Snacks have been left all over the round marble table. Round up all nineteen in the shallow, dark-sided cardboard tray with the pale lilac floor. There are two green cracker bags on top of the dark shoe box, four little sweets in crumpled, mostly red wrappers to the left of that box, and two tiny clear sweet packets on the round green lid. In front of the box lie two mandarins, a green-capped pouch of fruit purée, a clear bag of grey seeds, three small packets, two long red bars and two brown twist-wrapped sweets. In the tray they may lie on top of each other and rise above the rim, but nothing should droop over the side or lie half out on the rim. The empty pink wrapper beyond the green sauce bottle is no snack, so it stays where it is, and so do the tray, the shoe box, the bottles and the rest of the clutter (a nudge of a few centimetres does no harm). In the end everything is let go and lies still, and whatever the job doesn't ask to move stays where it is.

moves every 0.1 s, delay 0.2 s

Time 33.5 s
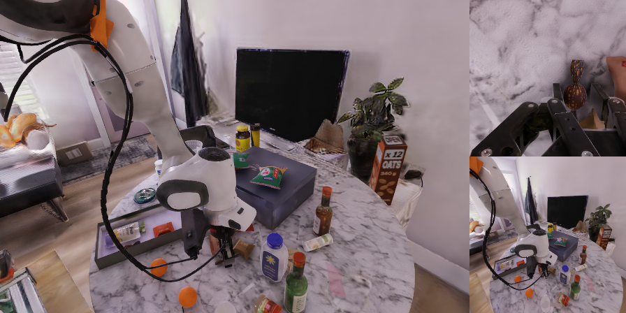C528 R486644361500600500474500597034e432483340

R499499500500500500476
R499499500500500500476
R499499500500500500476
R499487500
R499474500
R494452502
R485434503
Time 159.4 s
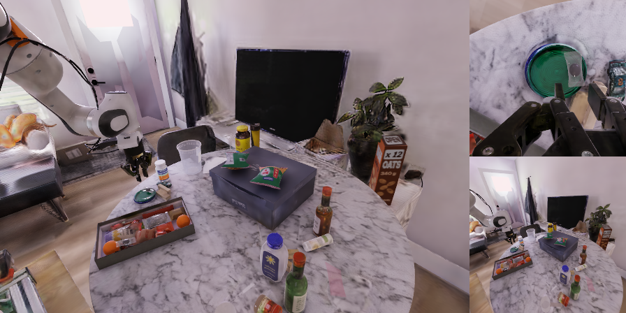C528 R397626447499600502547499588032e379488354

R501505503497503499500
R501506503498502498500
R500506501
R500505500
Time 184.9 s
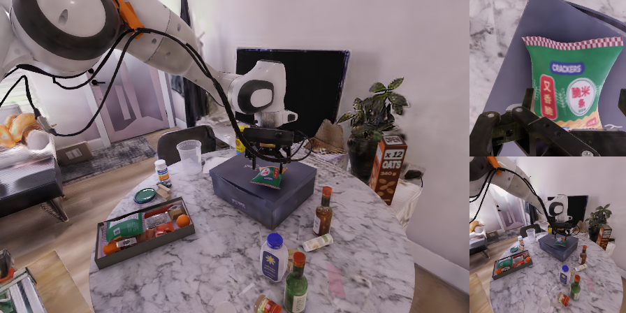C528 R522608415498600498405499532088e436496347

R509520508502503498500
R510517508502503498500
R510515508502502498500
R510514508502502498500
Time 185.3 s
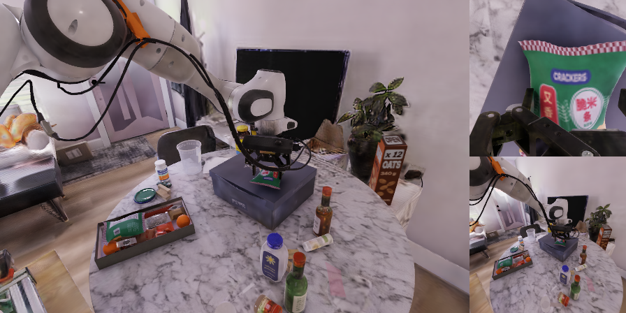C528 R521612415498600498406498533088e437498348

R510512508501502497500
R510510508501502497500
R510509508501502498500
R510508508501502498500
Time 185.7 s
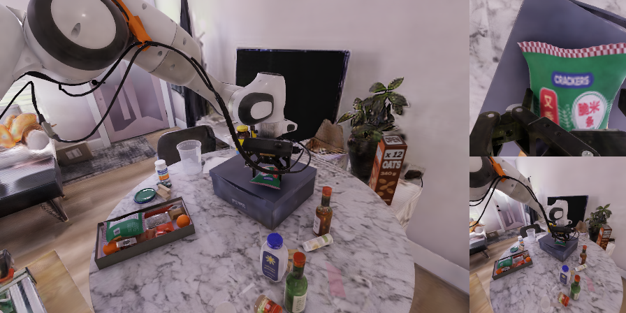C528 R521614415498600499406498533088e437499348

R510508508501502498500
R509508506501502498500
R506506504
R504503502
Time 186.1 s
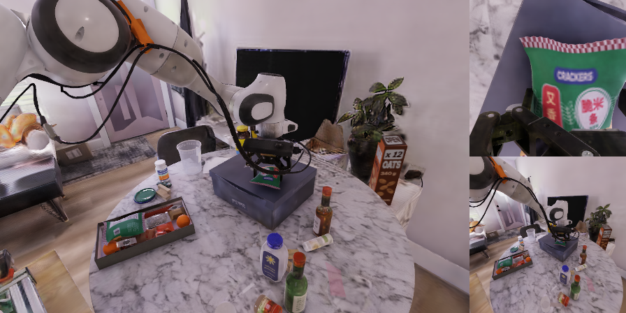C528 R523615417499600499406499534088e438500349

hold
R500498500
R499498500
R498498499
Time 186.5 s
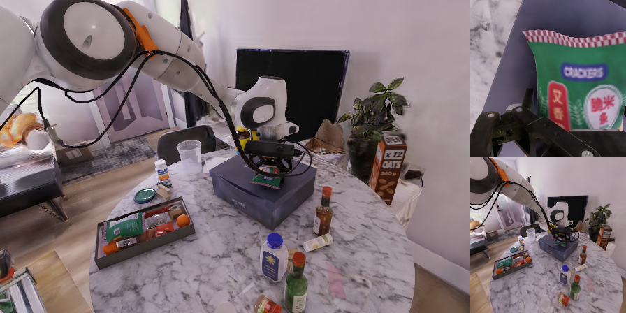C528 R524616418500600500406500535088e438502349

R498499499
R498499498
R498499498
R498499498
R498499498
R498499498
R498499498500500500460
R498499498500500500460
R498499498500500500460
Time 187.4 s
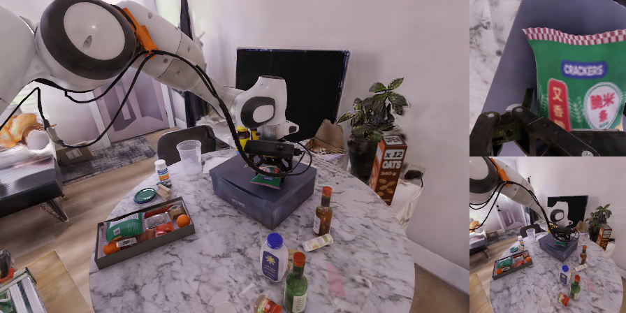C528 R524616418500600500406500535086e438502349

R498499498500500500460
R498500498500500500460
R498500498500500500460
R498487498500500500460
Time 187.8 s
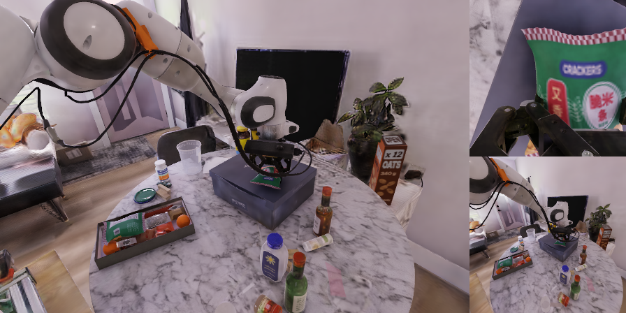C528 R524616418500600500406500535069e438502349

R499475499
R480461495500503500490
R460452491499506500490
R432459484499511501490
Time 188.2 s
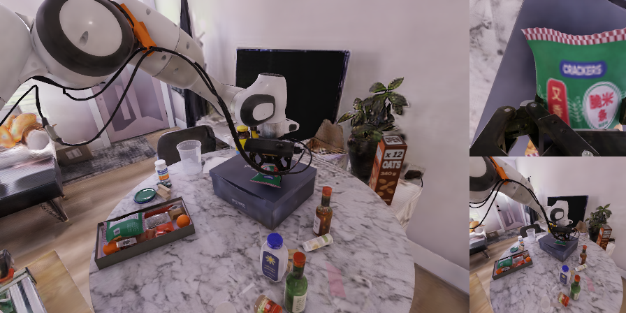C528 R524612418501600501407500536069e436497348

R413469479499514501490
R402482474499518500490
R399491469499520500490
R400494466499522499490
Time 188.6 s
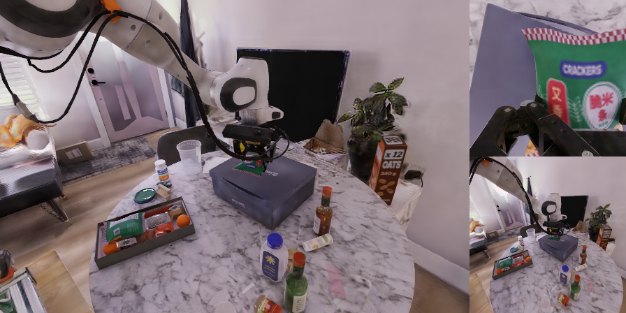C528 R503602417499600500412499547069e425483343

R403494466500523499490
R406493467500524499490
R408492469501524499490
R410497471501524499490
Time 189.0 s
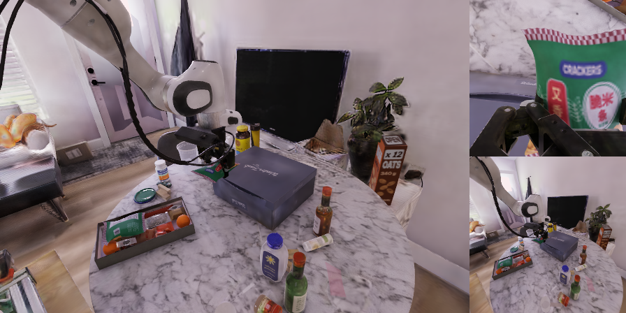C528 R472603410499600498424501565069e411470335

R412502473502524499490
R423522477502523499490
R434540480502522499490
R458557487501518499490
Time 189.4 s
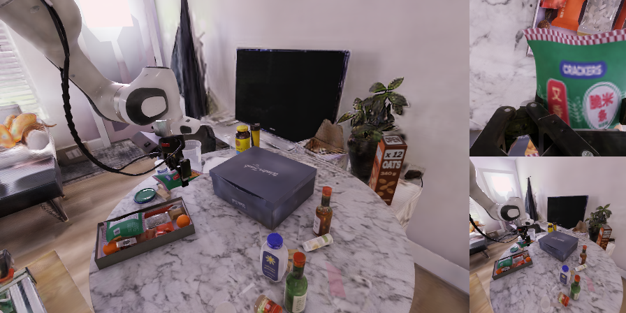C528 R442605403500600499440501580069e402464328

R477569493501516499490
R497563501500511499490
R509555506500508498490
R514540510500504499490
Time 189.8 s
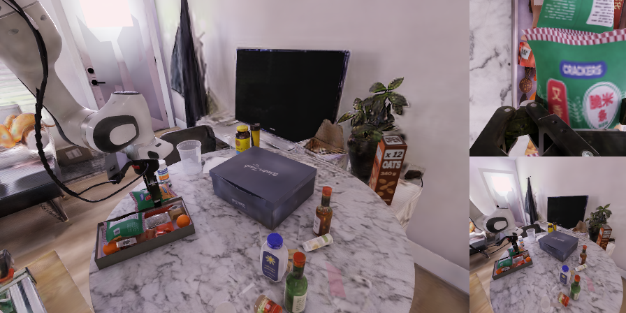C528 R427621397499600500453500588069e399466331

R515528514
R514517516
R513510517
R512506516
